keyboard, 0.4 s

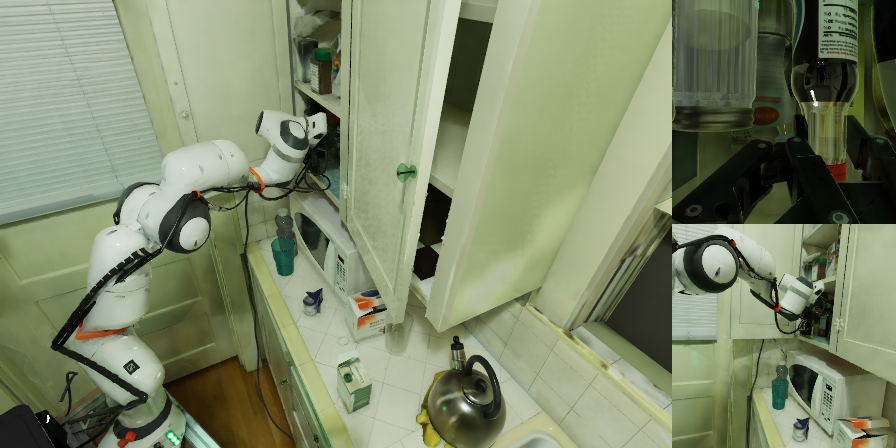R 77 504 1121, 84 38 38, -40 -1 91, 33. Camera 1006, 0 59 81, 100 -1 0

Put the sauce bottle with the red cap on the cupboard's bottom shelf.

> x33
